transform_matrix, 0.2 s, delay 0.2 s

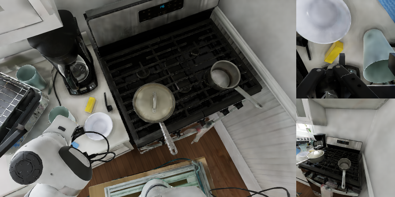R 339 283 184, 40 4 -92, -9 100 0, 61. Camera 152 30 894, 33 -11 -94, -24 -97 2
matrix: -0.914 -0.089 0.397 0.339 -0.079 0.996 0.040 0.283 -0.399 0.005 -0.917 0.184; gripper: 0.061

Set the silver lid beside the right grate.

matrix: -0.979 0.131 0.154 0.357 0.128 0.991 -0.031 0.136 -0.157 -0.011 -0.988 0.209; gripper: 0.055
